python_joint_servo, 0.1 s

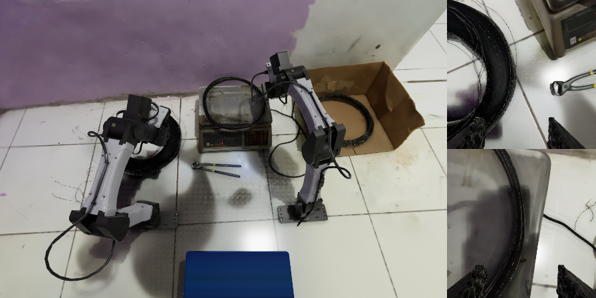R joints 14 112 115 -64 3 4, 464 -201 224, 47 7 -88, 14 -99 0, 51. L joints -14 68 82 -74 6 9, 254 232 271, 45 -20 -87, -42 -91 -1, 45. Camera -193 32 992, 46 -2 -89, -5 -100 0
right.servo_j([0.238, 1.955, 2.003, -1.122, 0.049, 0.077])
right.gripper.move(0.051)
left.servo_j([-0.242, 1.195, 1.431, -1.294, 0.097, 0.162])
left.gripper.move(0.045)

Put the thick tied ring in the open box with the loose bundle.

left.servo_j([-0.243, 1.196, 1.425, -1.294, 0.100, 0.164])
left.gripper.move(0.046)
